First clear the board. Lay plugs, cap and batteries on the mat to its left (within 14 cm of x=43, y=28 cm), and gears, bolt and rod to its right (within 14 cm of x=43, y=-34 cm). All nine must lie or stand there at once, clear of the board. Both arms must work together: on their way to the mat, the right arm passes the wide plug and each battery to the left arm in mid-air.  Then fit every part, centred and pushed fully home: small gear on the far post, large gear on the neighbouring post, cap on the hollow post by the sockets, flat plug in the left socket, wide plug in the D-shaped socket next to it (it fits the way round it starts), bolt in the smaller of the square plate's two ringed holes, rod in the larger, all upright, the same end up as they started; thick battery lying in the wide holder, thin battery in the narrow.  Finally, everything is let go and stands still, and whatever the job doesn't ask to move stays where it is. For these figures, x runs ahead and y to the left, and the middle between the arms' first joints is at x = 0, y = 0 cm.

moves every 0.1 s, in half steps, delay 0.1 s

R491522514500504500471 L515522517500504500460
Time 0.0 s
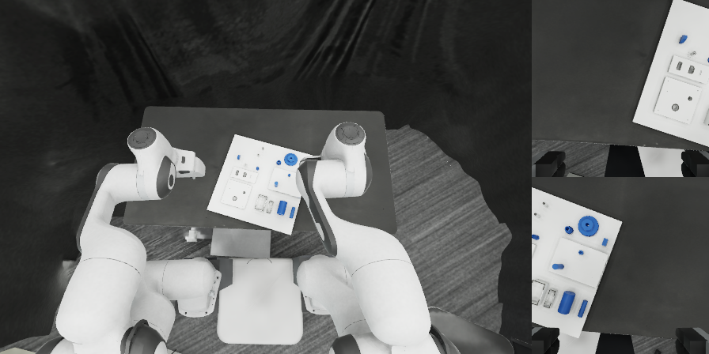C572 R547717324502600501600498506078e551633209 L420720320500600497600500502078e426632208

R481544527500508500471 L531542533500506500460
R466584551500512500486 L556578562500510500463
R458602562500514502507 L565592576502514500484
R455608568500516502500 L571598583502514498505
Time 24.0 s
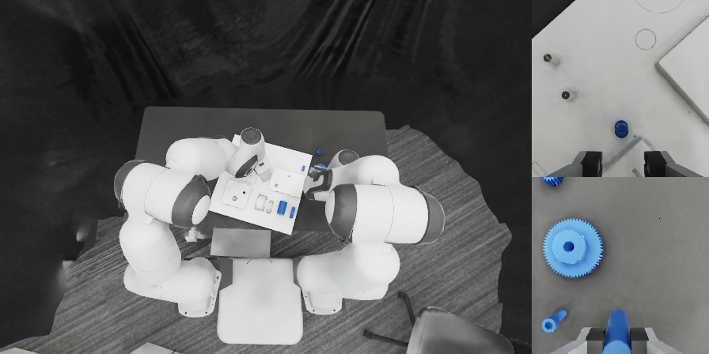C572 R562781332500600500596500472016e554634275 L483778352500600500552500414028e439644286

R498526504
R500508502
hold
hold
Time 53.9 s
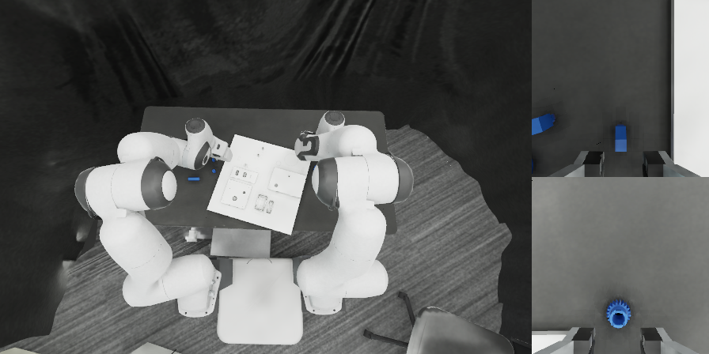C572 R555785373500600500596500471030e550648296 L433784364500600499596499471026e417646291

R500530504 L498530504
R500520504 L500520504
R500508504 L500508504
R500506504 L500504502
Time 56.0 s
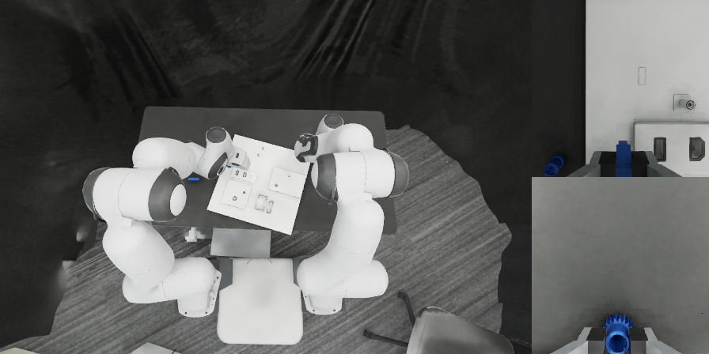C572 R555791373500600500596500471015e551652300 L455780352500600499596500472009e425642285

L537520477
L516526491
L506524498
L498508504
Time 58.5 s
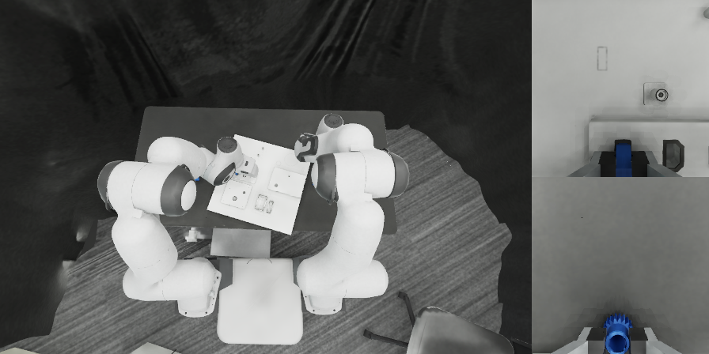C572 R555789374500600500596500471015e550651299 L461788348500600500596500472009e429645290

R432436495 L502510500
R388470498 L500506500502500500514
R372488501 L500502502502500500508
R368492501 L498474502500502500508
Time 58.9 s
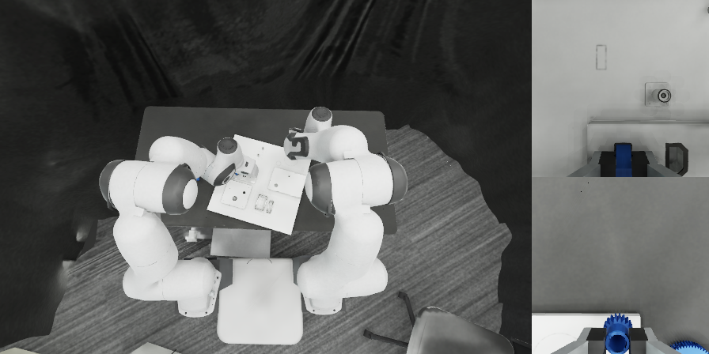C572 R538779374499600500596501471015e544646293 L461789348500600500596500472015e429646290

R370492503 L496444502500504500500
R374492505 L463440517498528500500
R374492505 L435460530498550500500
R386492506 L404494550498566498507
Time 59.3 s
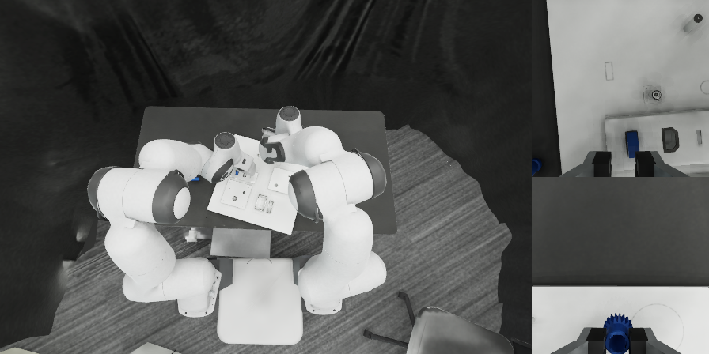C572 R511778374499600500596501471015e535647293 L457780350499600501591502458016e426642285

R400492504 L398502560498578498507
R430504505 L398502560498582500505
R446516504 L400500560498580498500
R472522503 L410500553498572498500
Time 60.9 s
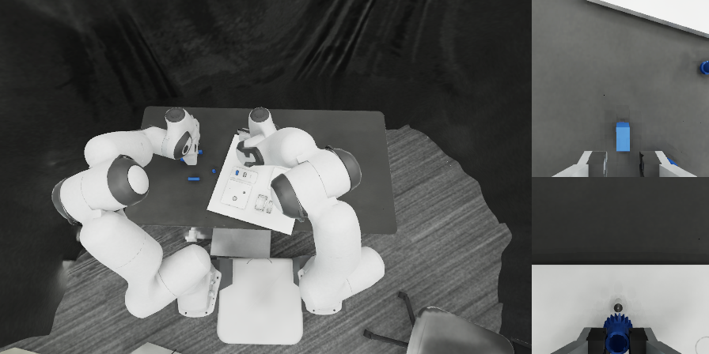C572 R489782375500600500596500471015e525653296 L415780374500600500501500400022e400651290

hold
R504502510 L504518500
R507504520 L506538500
R505508520 L506550500
R500512512 L502548502
R496514502 L498530504
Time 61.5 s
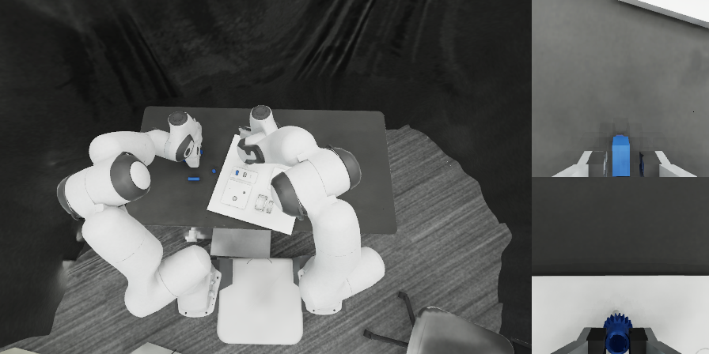C572 R490783377500600500596500471015e525654297 L416787373501600499501499400022e399654293

R496512502 L498518504
R498514504 L498508502
R498514504
R498522504 L500502500502498502478
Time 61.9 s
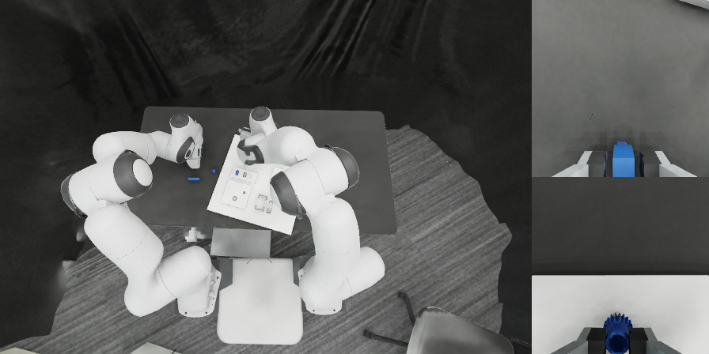C572 R489785377500600500596500471015e525656298 L416791374501600499501499400022e399657296

R500530502 L500502500502500502478
R500528502 L500502500500500502489
R500518502 L500502498500500500488
R500506502 L500502498500500500488
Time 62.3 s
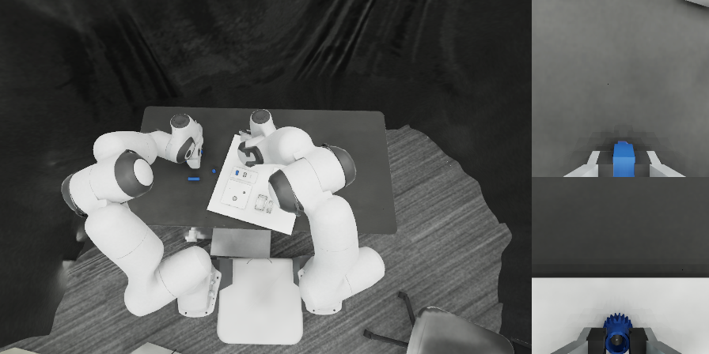C572 R489789377500600500596500471015e524658300 L416791374500600500501500400012e399656295

R500506502
R498506502
R498506502
R500506502
R500506502
R500506502
R500506502
R500506502500500500514 L500472500
R500506502500500500512 L500444500
R502478500500500500512 L522424489500484500490
R504448498 L543428476500470500490
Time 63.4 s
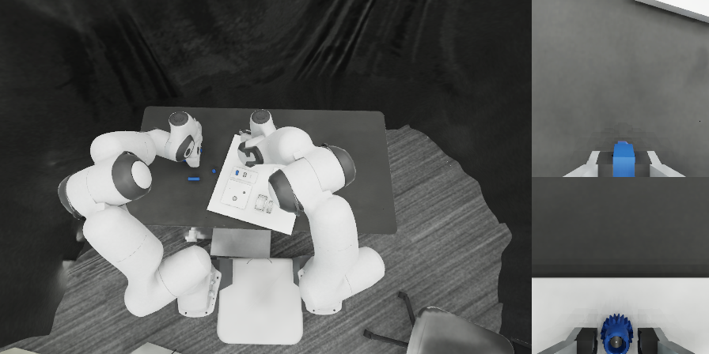C572 R490789377500600500596500471027e524658299 L416784374500600500503500400012e401653293

R541440479 L588466451500450500490
R577460461 L608490442500432500490
R614494448500500500524 L620502436500424500490
R620502446502500502524 L616498440500424500490
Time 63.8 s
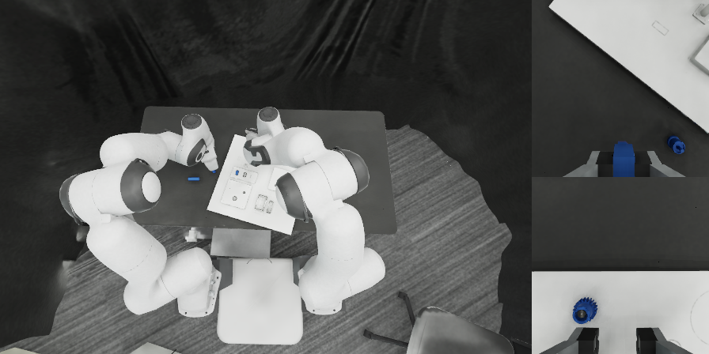C572 R500781373501600500596499471030e529650294 L434778364500600500543500410012e411645287

R620500442500498502513 L608494442502426502490
R620498442 L608496442502428502490
R618498446 L600498448502436500490
R616500446 L586498455500444500490
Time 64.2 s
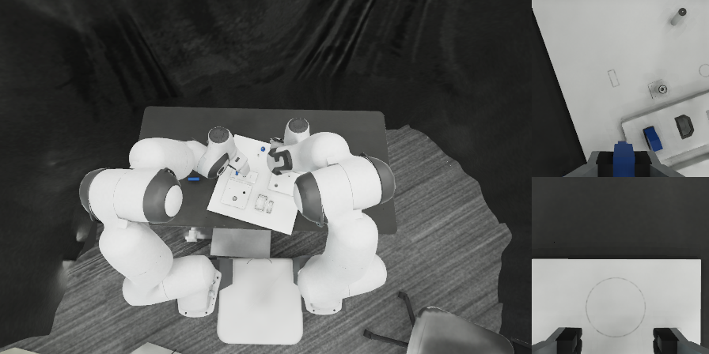C572 R523781363501600499596499471048e538644289 L455778353500600500581500441012e423641284

R604500450 L557514470500458500490
R594498455 L539530479500472500490
R569498467 L516534495502486500490
R557500472 L506528502
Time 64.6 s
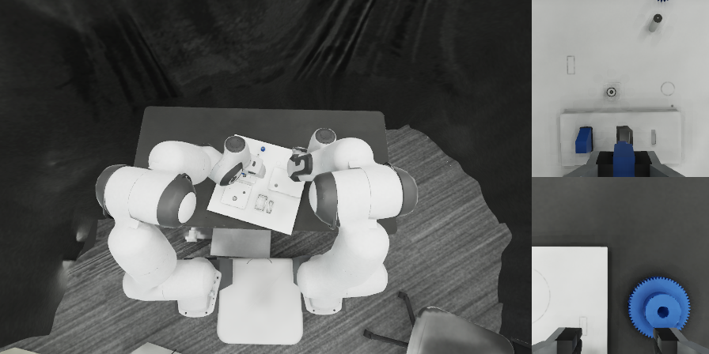C572 R547782352500600500596500471048e547640285 L469782345500600499595500470012e431642285

R537500481 L500510506
R526498487
R510496494
R502496498
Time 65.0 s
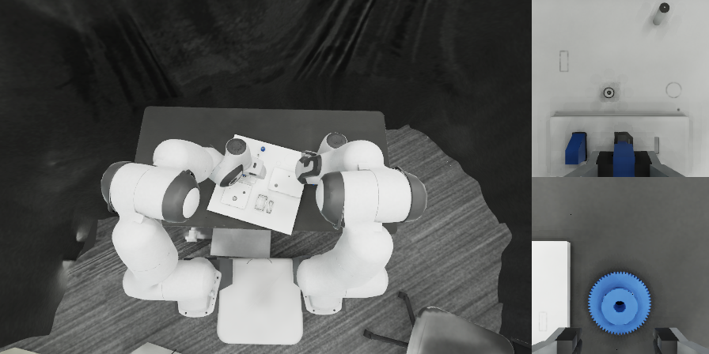C572 R555782349500600500596500471048e551639284 L470785345500600500596500471012e432644287

hold
hold
hold
hold
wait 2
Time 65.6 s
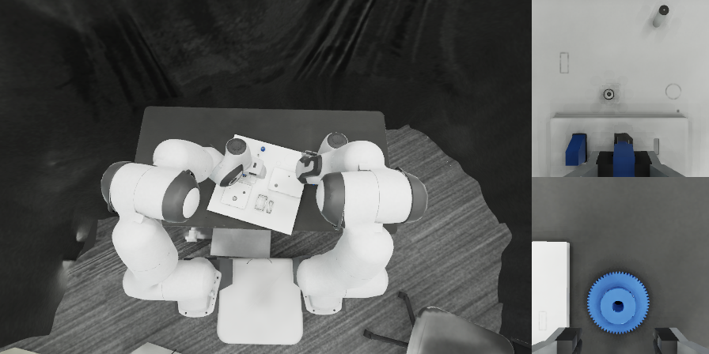C572 R555782349500600500596500472048e551639283 L470784345500600500596500471012e432644287

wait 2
R504514512 L502504498
R507526522 L502508498
R507544520 L502512498
R504548510 L500514500
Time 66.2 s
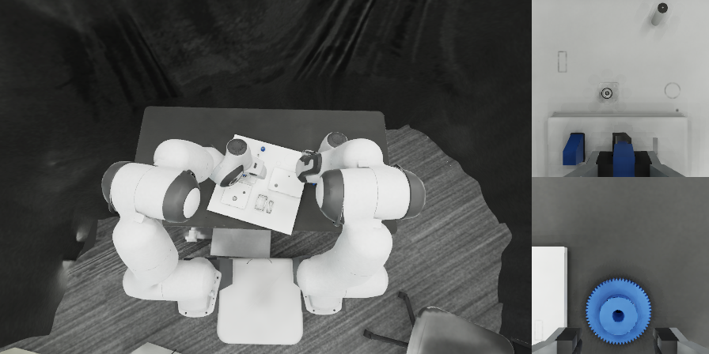C572 R555785351500600500596500472048e551641286 L470785345500600500596501471012e433644287

R500536502 L500516502
R498522504 L500514502
R500508504 L500510502
R502504502 L500506500
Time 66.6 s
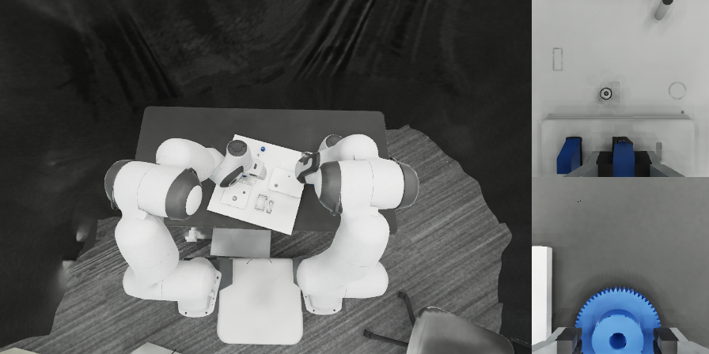C572 R555791351500600500596500472048e551645292 L470787345500600500596501471012e433645289

R502502502500500500473
R502502502500500500473
R500502502500500500486
R500502500500500500489
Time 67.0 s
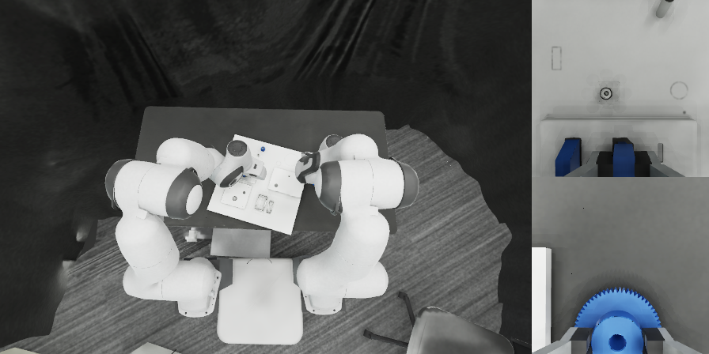C572 R556791352500600500596500472033e551645292 L470788345500600500596500471012e433645289

R500502502500500500489
R500502502500500500489
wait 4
R500476500 L500504500
R500448500 L500508500
R472430505 L502512500
R446432506 L502512500
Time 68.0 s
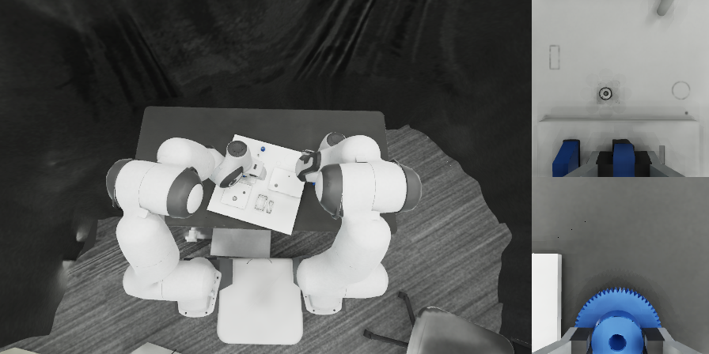C572 R555785353500600500596500472033e550642289 L470789345500600500596500471012e433646290

R403468516 L502506500500500500514
R387490524 L500502500500500500508
R377498531 L500478500500500500508
R379496532 L498452500
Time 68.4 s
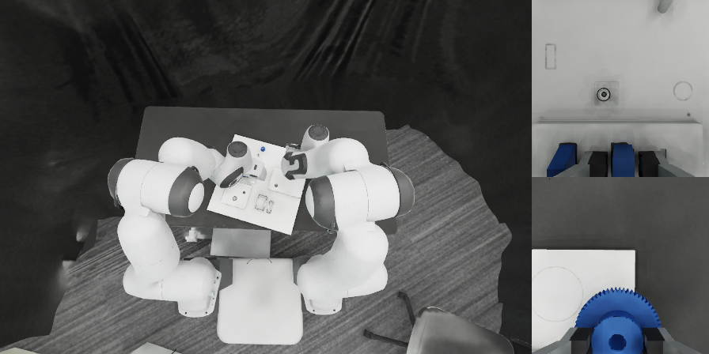C572 R535779356500600500596501472033e544639284 L470789345500600501596500471021e433646290

R383492532 L466442503
R383492532 L434452504
R383494532 L400484508498500498508
R385496530 L387500512498500498508
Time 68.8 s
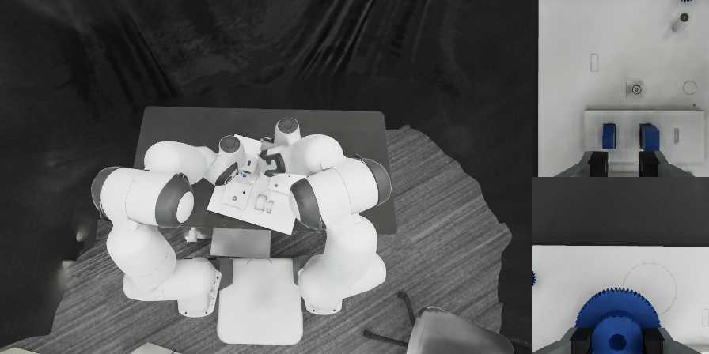C572 R509778363499600500596501472033e535643287 L461780346499600501596501471021e429641283

R401496526 L397502512498500498506
R411496525 L412500509
R437506518 L436498506
R453516514 L444498504
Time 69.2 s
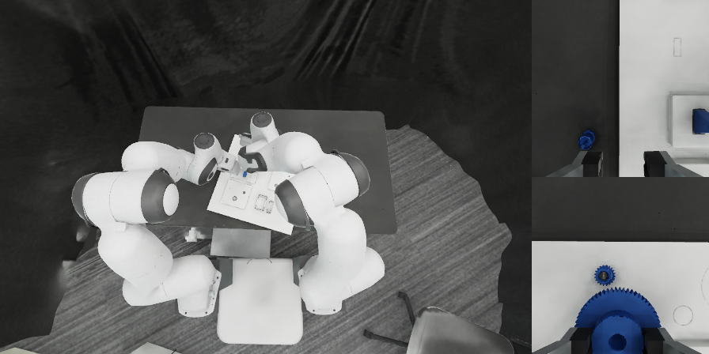C572 R490778367499600500596501472033e527647290 L442781348500600500596500471028e421640283

R480524507 L462498505
R492520506 L474498503
R500506502 L492498502
hold
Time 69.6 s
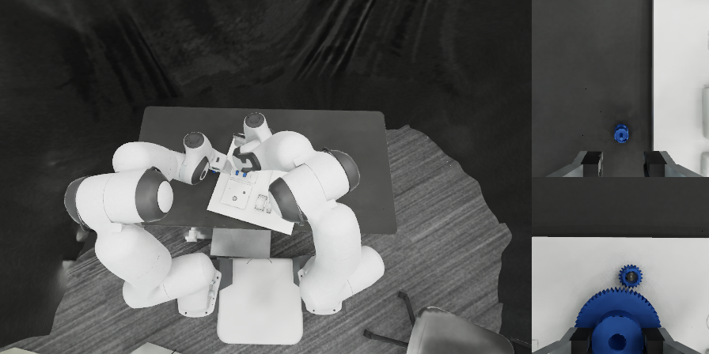C572 R484782369500600500596500472033e524652294 L433781349500600500596500471028e418640282

R502494500
R502496498
R502496498
R502496500
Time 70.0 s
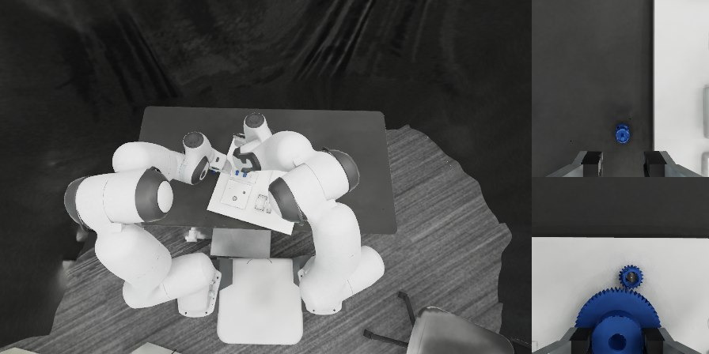C572 R484782369500600500596500472033e524652294 L433781349500600500596500471028e418640282

hold
hold
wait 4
R498504500 L502520502
R498508500 L502540506
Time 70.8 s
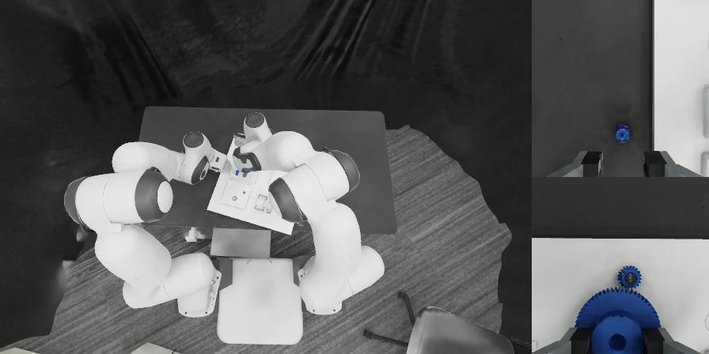C572 R484782369500600500596500472033e524652293 L433781349500600499596500471028e418641283

R498512500 L502554508
R498514502 L502554508
R498514504 L500534504
R498514504 L500522502
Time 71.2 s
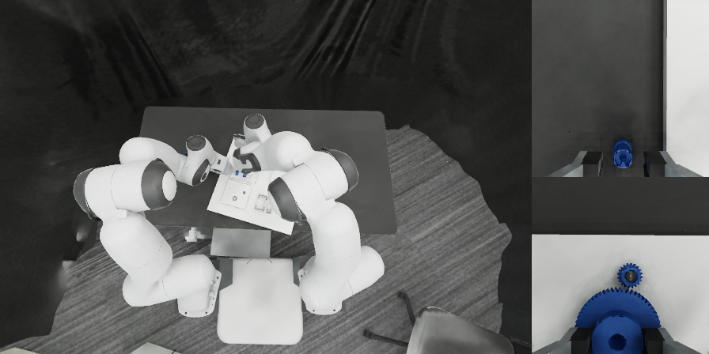C572 R484784369500600500596500472033e523653294 L434790350501600499596499471028e417646290

R500522504 L500510502
R500530502 L500506502
R498528502 L502504502502500502472
R498518502 L500504502502500502472
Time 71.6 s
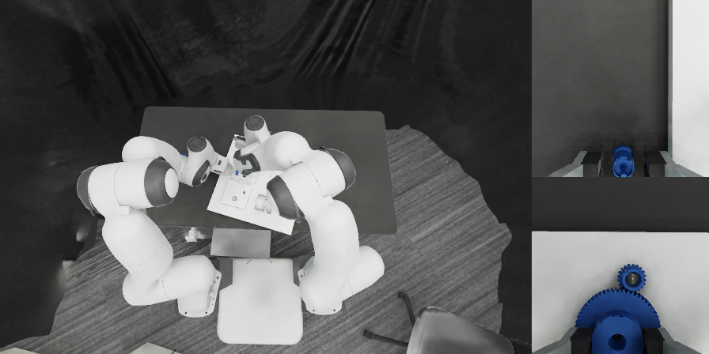C572 R484788369500600500596500472033e522655296 L434792350500600499596500471021e418647291

R498506502 L500504502500500500486
R500506502 L500504500500500500488
R500506502 L500504500500500500488
R500506502 L500504500500500500488
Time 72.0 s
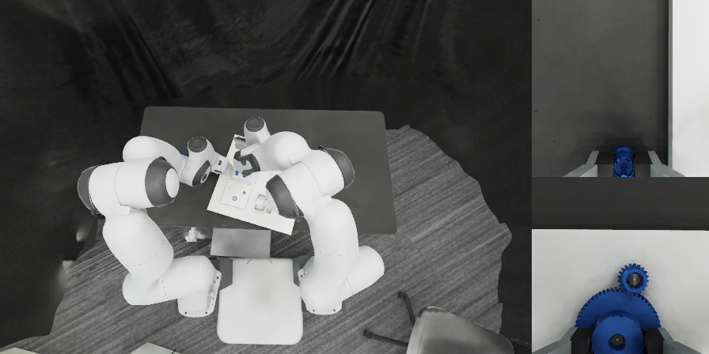C572 R484789369500600500596500472033e522655296 L434792350500600500596500471012e418647292

R500506502
R498506502
R498506502
R500506502
R500506502
R500506502
R500506502500500500514
R500506502500500500512
R500506502500500500511
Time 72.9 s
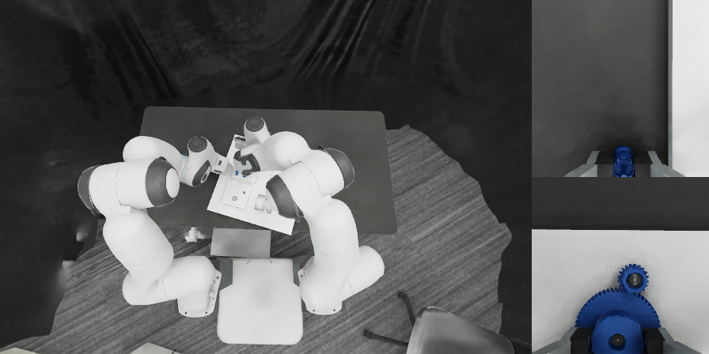C572 R484789369500600500596500472039e522656296 L434792350500600500596500471012e418647292

R498502502
hold
hold
hold
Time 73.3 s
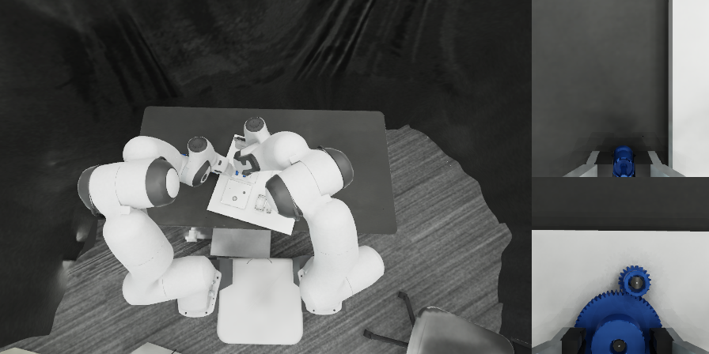C572 R484789369500600500596500472042e522655296 L434792350500600500596500471012e418647292

hold
R502472496
R506444494
R539442475
R574464459
R608494440500500502486 L500474500
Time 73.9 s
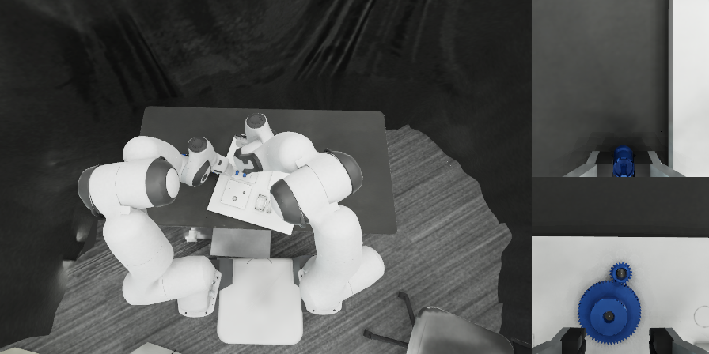C572 R489780366501600500596499472042e526649291 L434792350500600500596500471012e418646291

R614500436502500502486 L500444500
R617498430502500502494 L526424501
R615498432502500502509 L552428502
R614498436 L602466508
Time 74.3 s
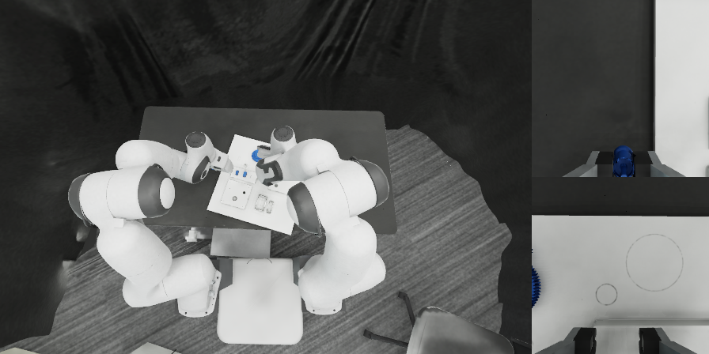C572 R512780353500600500596500471029e535641284 L436782351500600500596500471012e419642285

R614498438 L622488514
R602500444 L620500514
R590500447 L604498514
R570498461 L570508513
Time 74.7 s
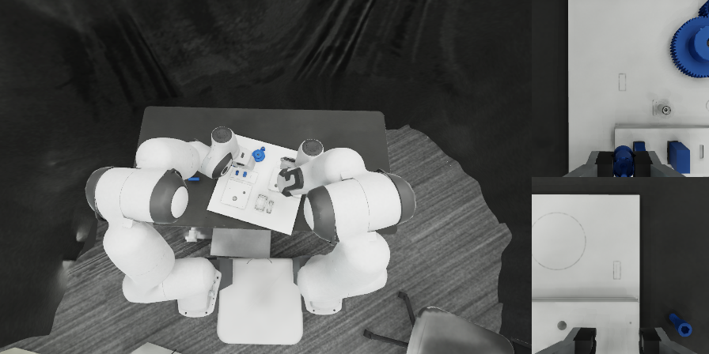C572 R535780341500600500596500471029e544636278 L460778353500600500596499471012e427642285

R557498468 L556518510
R537498481 L528528505
R525500487 L510524504
R510500494 L496510504
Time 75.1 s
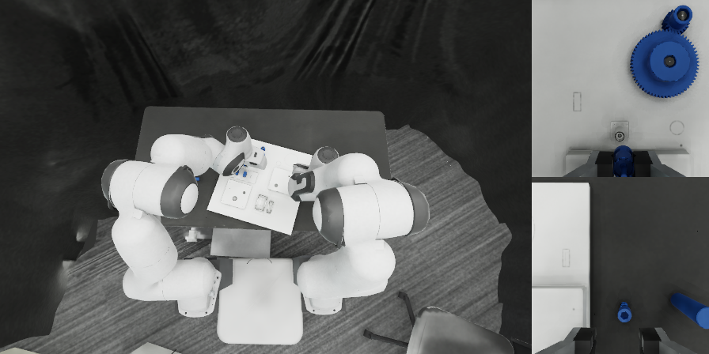C572 R546780335500600500596500471029e548634275 L470782355500600499596500471012e431645290

R504498498
hold
hold
hold
hold
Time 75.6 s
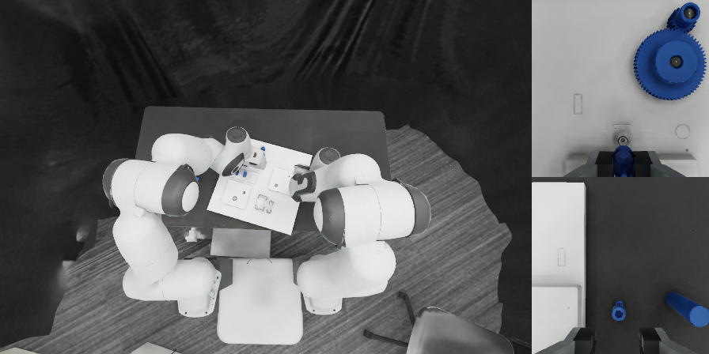C572 R547780334500600500596500471029e548634275 L470783355500600500596500471012e431646291

R502518504 L502502504
R504534508 L504504510
R502548508 L504508510
R500546508 L502512506
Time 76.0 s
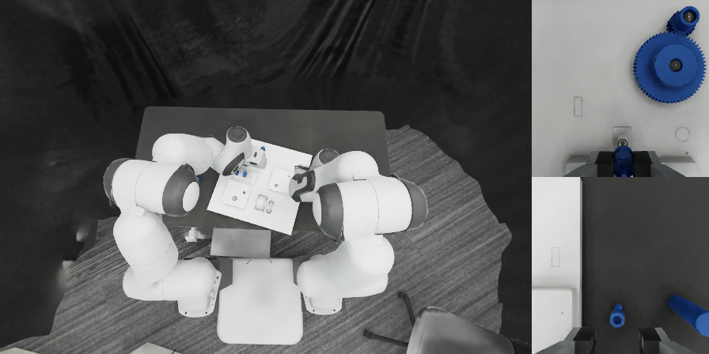C572 R547784334500600500596500471029e548636278 L470783356500600500596500471012e431646291

R500530504 L500514500
R500520504 L502512502
R500510504 L502512502
R498504502 L502510502
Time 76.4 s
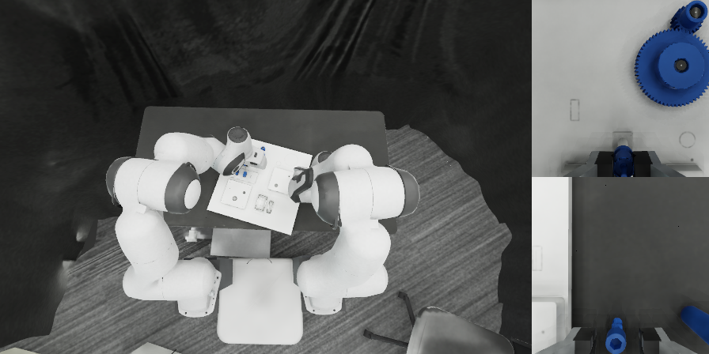C572 R547789335500600500596500471029e548640285 L470785356500600500596500471012e431648292

R500502502500500500472 L500512502
R500504502500500500472 L500512502
R500504502500500500487 L502508502
R500504502500500500489 L502504502
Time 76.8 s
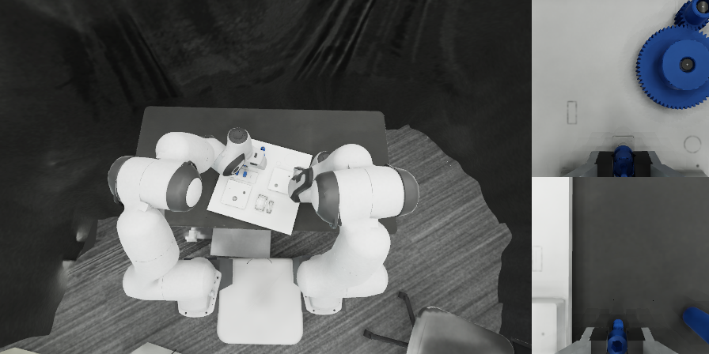C572 R547790335500600500596501471011e548640285 L470787356500600500596500471012e432649294

R500502502500500500489
R500502502500500500489
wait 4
R500474500 L500502500500500500514
R498446498 L500502500500500500512
R468430493 L498474500500502500512
R436438486 L496444500
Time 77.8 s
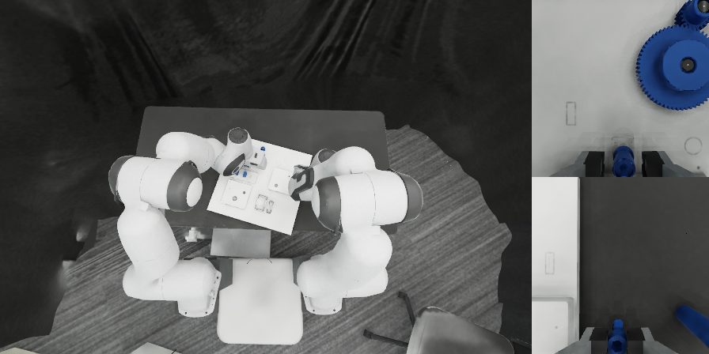C572 R546784336499600501596501471011e547637281 L470787356500600500596500471025e431648293

R393474480 L458436504500524500500
R377492479 L422454503498546500500
R369500479 L382488510498562498521
R371498483 L369500515498572498521
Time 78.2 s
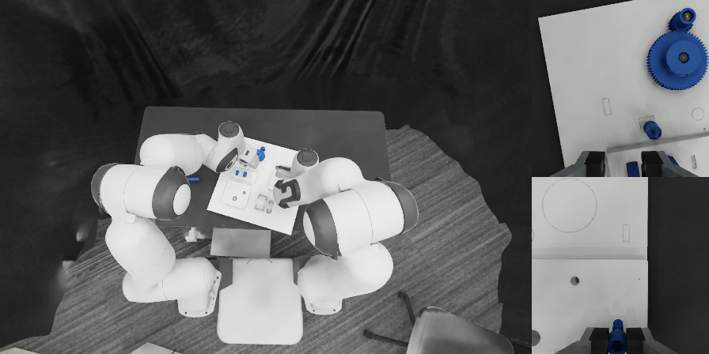C572 R524778332499600500596501472011e541633272 L460778358499600500586501449029e425643287

R372498485 L367498515500576500511
R371498483 L369498515500576500500
R373498483 L371498515498576498500
R375500483 L371500517498574498500
